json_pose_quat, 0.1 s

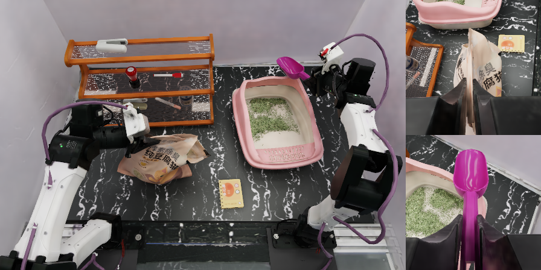R 466 -345 235, 85 40 -34, 47 -87 15, 20. L 208 145 282, 28 -89 -36, -96 -23 -18, 7. Camera -166 10 934, 51 1 -86, 0 -100 -1
{"right": {"position": [0.466, -0.345, 0.235], "rotation": [0.083, -0.782, -0.242, -0.568], "gripper": 0.020}, "left": {"position": [0.208, 0.145, 0.282], "rotation": [0.287, 0.615, -0.550, 0.487], "gripper": 0.007}}

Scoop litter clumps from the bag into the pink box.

{"right": {"position": [0.431, -0.307, 0.233], "rotation": [0.115, -0.795, -0.306, -0.512], "gripper": 0.000}, "left": {"position": [0.202, 0.147, 0.273], "rotation": [0.294, 0.634, -0.542, 0.466], "gripper": 0.000}}
